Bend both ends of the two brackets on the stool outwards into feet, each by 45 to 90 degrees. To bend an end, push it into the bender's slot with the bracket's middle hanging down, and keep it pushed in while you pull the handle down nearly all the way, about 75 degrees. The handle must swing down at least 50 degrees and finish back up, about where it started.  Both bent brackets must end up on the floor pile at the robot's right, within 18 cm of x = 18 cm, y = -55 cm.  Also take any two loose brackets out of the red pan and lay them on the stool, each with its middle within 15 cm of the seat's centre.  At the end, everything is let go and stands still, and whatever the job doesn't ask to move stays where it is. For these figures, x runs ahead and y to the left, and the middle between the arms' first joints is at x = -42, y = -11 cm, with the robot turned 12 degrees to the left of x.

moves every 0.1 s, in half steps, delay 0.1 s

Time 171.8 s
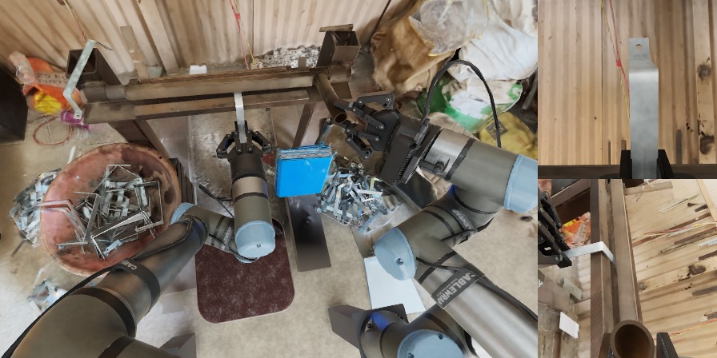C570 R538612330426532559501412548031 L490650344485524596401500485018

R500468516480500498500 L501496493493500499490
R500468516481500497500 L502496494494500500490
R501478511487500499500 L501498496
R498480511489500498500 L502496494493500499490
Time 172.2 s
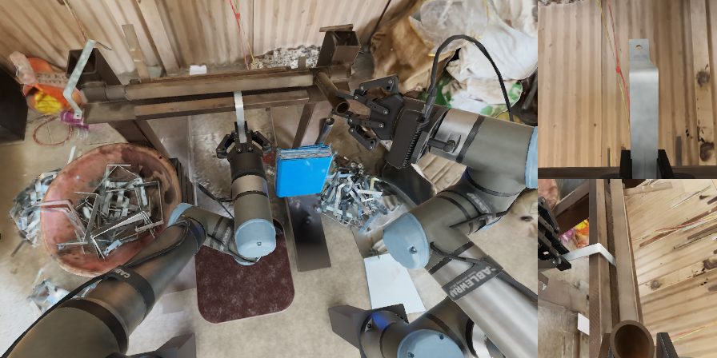C570 R538608333426540555499419558031 L490650343485527595401500484018

R498478514486500498500 L502494494491500498490
R498470520481502497500 L502490491489500498490
R498472520480502498500 L502490491489500498490
R499480513487500499500 L501492493493502499490
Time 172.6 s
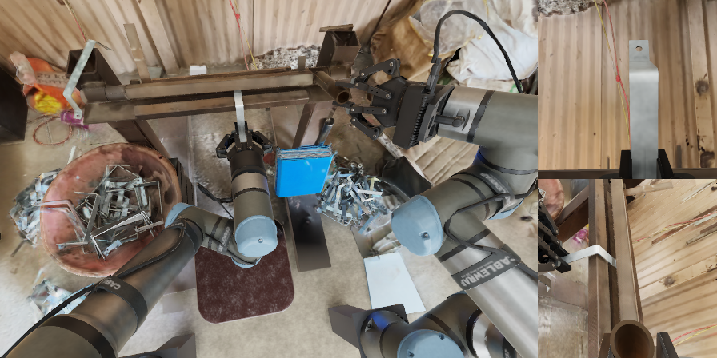C570 R537604335427546551498425566031 L490649342485533593401500484018

R498482514487500499500 L502492491491502498490
R498480517486500498500 L502490491489500498490
R497474524480500496500 L501486490484500497490
R499476523480500496500 L502486491486500498490
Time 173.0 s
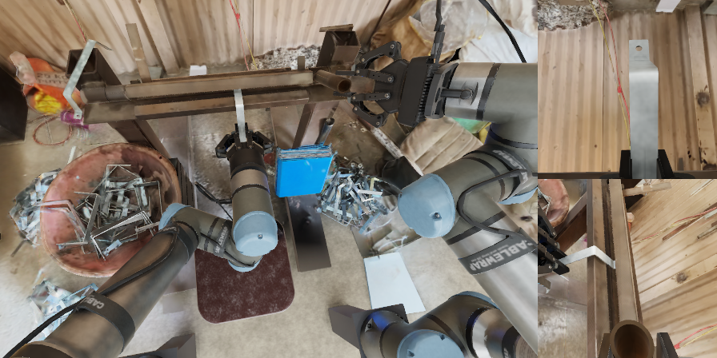C570 R537601338428552546497432573031 L490648340486540591401500485018

R500484516489500498500 L501488493491500498490
R501484517487500499500 L501488493491500498490
R498482520486500498500 L502486491487500497490
R497478527479500497500 L502482491481500497490
